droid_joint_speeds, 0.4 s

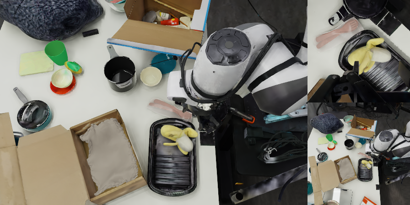R joints 10 -18 21 -151 0 136 -12, 364 196 179, 5 -7 -100, -67 74 -9, 64. Camera 438 498 854, 6 -46 -89, -100 -7 -3

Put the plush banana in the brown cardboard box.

[0.10, 0.19, -0.08, 0.00, -0.01, 0.18, -0.67, 0.33]
